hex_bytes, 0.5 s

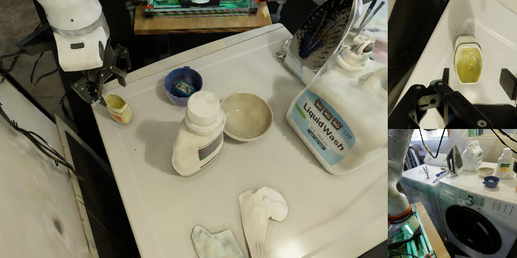R -201 489 353, -1 100 -2, 58 3 82, 63. Camera 595, -1 89 46, 100 1 0

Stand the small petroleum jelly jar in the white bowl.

81C7DA8167FB7F87F6429
